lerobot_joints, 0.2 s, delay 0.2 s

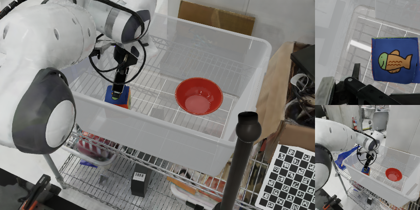R joints 7 57 -3 -63 14 103 68, 684 107 121, -30 16 -94, 89 39 -22, 89. Camera 158 -296 907, 53 27 -80, 45 -89 0
{"j1.pos": 7.1, "j2.pos": 57.1, "j3.pos": -3.3, "j4.pos": -63.1, "j5.pos": 13.7, "j6.pos": 103.4, "j7.pos": 67.9, "grip.pos": 100}

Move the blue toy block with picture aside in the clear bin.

{"j1.pos": 6.5, "j2.pos": 60.2, "j3.pos": -2.7, "j4.pos": -63.2, "j5.pos": 14.2, "j6.pos": 106.5, "j7.pos": 65.6, "grip.pos": 100}
